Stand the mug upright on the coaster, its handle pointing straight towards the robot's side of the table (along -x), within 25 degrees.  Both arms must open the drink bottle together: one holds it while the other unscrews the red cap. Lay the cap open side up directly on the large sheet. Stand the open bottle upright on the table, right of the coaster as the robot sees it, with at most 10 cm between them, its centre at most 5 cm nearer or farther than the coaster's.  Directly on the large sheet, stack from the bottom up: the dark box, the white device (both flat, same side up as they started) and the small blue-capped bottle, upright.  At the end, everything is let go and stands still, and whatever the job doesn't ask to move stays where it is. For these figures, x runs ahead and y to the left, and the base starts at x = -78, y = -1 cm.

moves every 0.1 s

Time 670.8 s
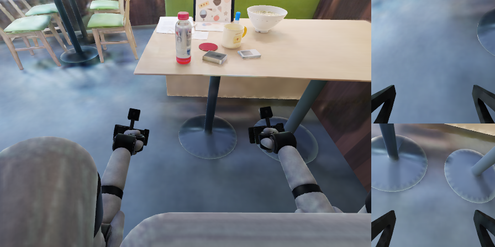C546 R585652387515564576598478500089e574603269 L442654386484564576597524500089e454603268

R497484497500497501500 L504484497500503499500 B500500497
R495468495500493503500 L506465497501507498500
R492451492500488504500 L509447495501512496500
R490445488498484506500 L511439491500515495500
R491440487498482506500 L509436489499517495500
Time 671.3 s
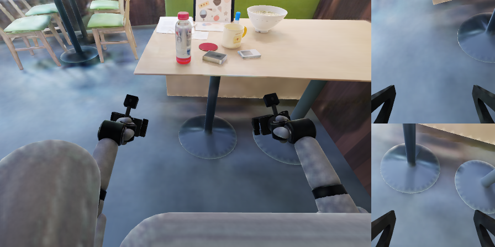C546 R580634385500564577598484514089e582601264 L447635384500564577597518485089e446601264

R494440487498482505500 L511437490499518495500
R491439488498481506500 L512437490498518494500
R491437489499481506500 L512433492499518494500
R491435490499482505500 L512430493500517495500
R489436488498483504500 L513432492499516496500
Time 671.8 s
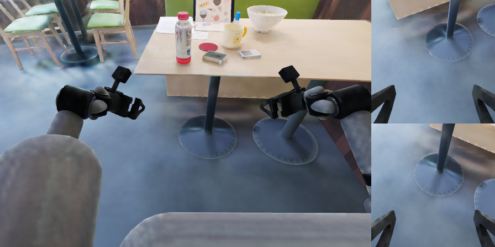C546 R575602377467564569588496546089e599589264 L455603377535565567588502452089e430589265

R491445490498487503500 L511442493499513497500
R493453492499490502500 L508450495500510498500
R495475495499494502500 L505472498500505500500
R498490498 L501488500
R499499498 L499496501
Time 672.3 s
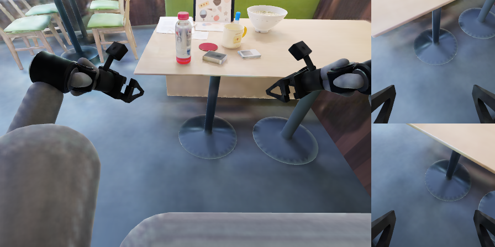C546 R574586376458563565583498556089e605581268 L457587376544564563582499443089e424581269

R498500497 L500497500
R498499497 L500497500
R499500498 L500497500
L500498501
hold
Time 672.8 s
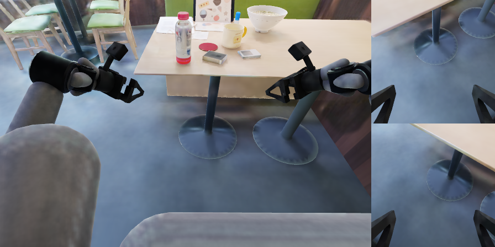C546 R573587375457564564583499556089e605581268 L457587375544564562582500443089e424581269

hold
R500492499e501492501 L500492500e500493500
R500485500e501485501 L500485500e500486500
R503482502e499480500 L499480501e501481499
R505478504502502498500e496478499 L498479502e504479497
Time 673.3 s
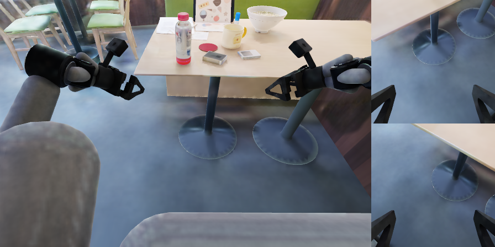C546 R572583374454564561581502559089e607578268 L458583375545565562581499442089e423578270

R504477503e495475498 L498479501e505476496
R502476503e495475498 L498477501e504476496
R500478502e496476499 L500478500e504477497
R501479502e495478498 L501479501e504478497
R503477503e495476498 L500478501e504476497
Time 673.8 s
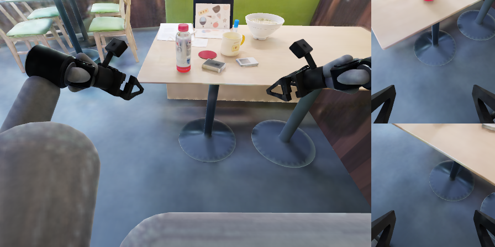C546 R574584374455565562581501559089e609579269 L459584374544565562582499443089e425578268

R501476502e496475499 L499477501e503476497
R500478502e495477498 L500480501e504478496
R503477503e495475498 L499478501e505476496
R502477502e496475499 L499477501e504476497
R499478501e496477499 L501479500e503477497
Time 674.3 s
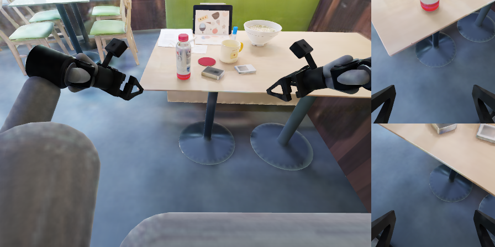C546 R573587376455564562581501558089e608581271 L459587377544565562582499442089e425581271

R500479502e496478499 L501479501e504478497
R502478503e496476499 L499478501e504477497
R500477502e496476499 L499477501e503476497
R501479502e496477499 L500479501e504478497
R503477503e496475498 L499478501e504476497
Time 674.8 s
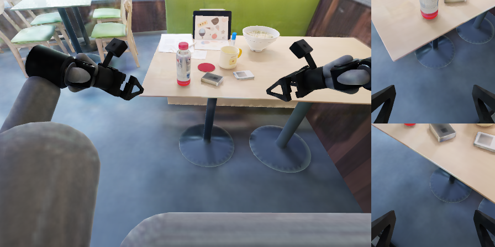C545 R573582374455564562581501558089e607576268 L459582375544565562582499442089e424576269

R501476502e496475499 L499477501e503476497
R502479503e495477498 L500480500e504478496
R503477503e495475498 L499478501e504476496
R501477502e495475499 L499477501e504476497
R500478502e496477499 L501478500e503477497
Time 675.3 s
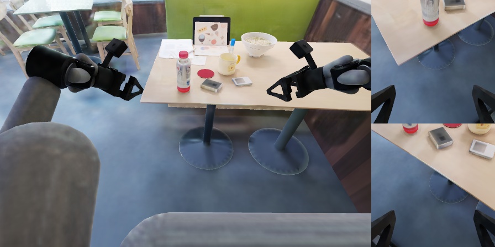C546 R573585374456565562582501558089e607579268 L458585375544565562582500442089e423579270

R500479502e496478499 L501479501e504478497
R501478502e496476499 L500478501e504477497
R500482502e496481500 L499482501e503481498
R500490502e495489499 L500491501e504490497
R501494502e496493499 L499494501e503493498
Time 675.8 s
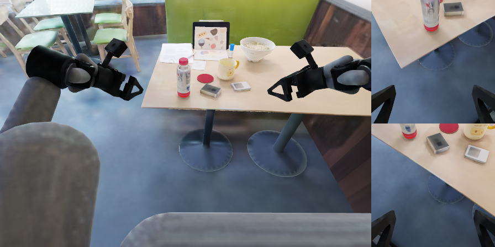C547 R573585372457565563582499557089e606580266 L456585372543565562582500443089e422580267

R499499501e497498500 L501499500e503498498
Re497499500 Le503500498
Re497499500 Le503500498
R499499502
R499499501
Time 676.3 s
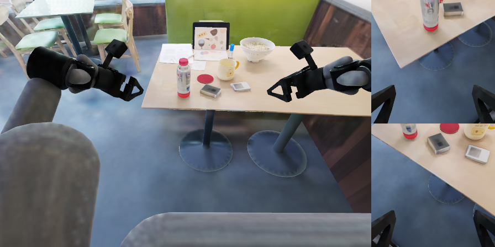C547 R572586372457565563582500557089e605580266 L456586372544565562582500443089e423580267

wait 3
B505500500
B510499500
B515499501
B518499501
B519499500
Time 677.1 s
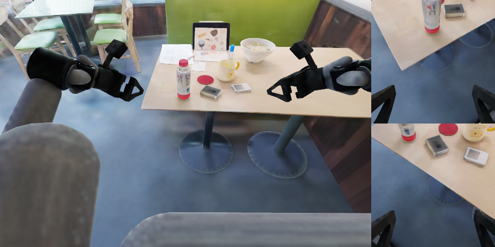C546 R574586373457564563583500556089e607580266 L458586374544565562582500442089e424580268

B519499500
B519499500
B520499500
B520498500
B520498501
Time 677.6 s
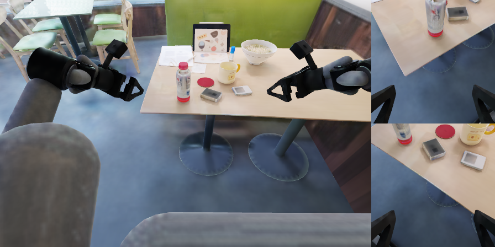C546 R574585375457564563582500557089e607579268 L458585375544565562582500443089e424579269

B519498501
B519498500
B519499500
B519499500
B519499500
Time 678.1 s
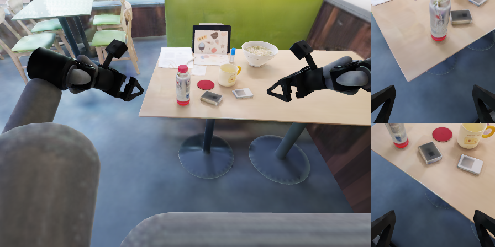C545 R574584375457564563583500556089e607579268 L458584375544565562582500442089e424579270

B519499501
B519498501
B519498500
B520498500
B520498500
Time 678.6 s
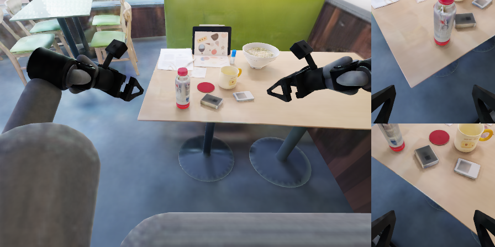C545 R575584376457564563582500557089e608579269 L459584376544565562582500443089e426579271

B520499500
B520499501
B519499501
B519499500
B519498500
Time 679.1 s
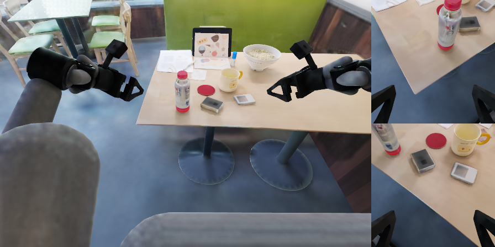C546 R574585374457564563583500556089e606580267 L458586375544565562582500442089e424580269

B519498500
B519498500
B519498500
B519499500
B519499501
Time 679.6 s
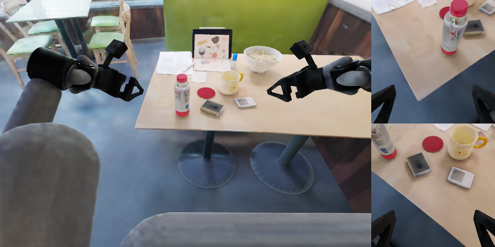C546 R576589375457564563582500557089e609584269 L460589376544565562582500443089e426584270

B519499501
B519499500
B519498500
B520498500
B520498500
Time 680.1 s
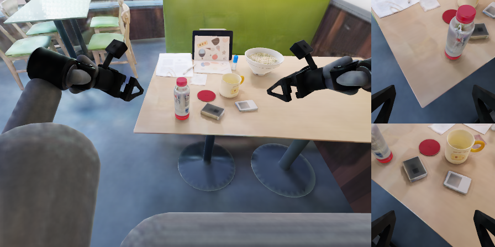C545 R573586375456564563582500557089e606580268 L457586375544565562582500443089e424580269

B520498501
B519499501
B519499500
B519499500
B519499500
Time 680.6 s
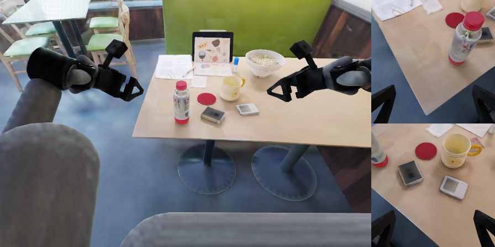C545 R573580378457564563583500556089e605575271 L457581379544565562581500442089e423575273

B519498501
B519498500
B519498500
B519498500
B520499500
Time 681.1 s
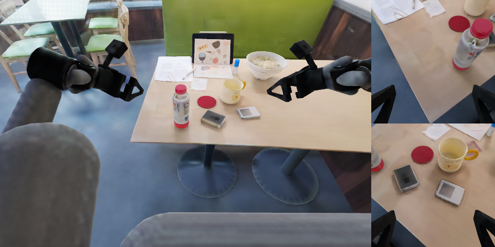C546 R575586373457564563582500557089e608580267 L459586373544565562582500443089e426580267

B520499500
B520499501
B519499501
B519498500
B519498500
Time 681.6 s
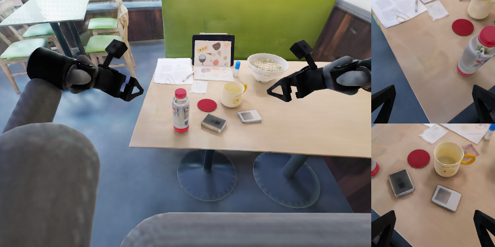C546 R573587374456564563582500557089e606581268 L457587374544565562582500443089e423581268

B519498500
B519498500
B519499501
B519499501
B520499500
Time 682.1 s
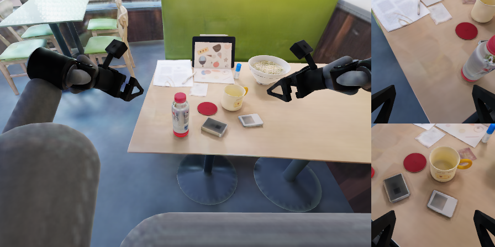C546 R572587374456564563582500557089e606581267 L456587373543565563582500443089e423581267

B520499500
B520498501
B519498500
B519498500
B519499500
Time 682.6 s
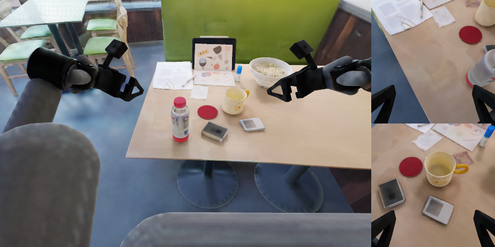C546 R575584375457564563582500557089e608578268 L459584375544565562582500443089e425579269

B519499501
B519499501
B519499500
B519498500
B519498501
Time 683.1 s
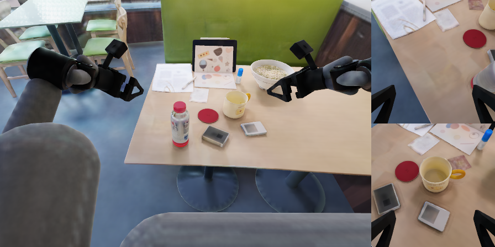C546 R574585375456564563582500557089e608579268 L458585374544565562582500443089e425580268

B520498501
B520498500
B520499500
B519499500
B519499501
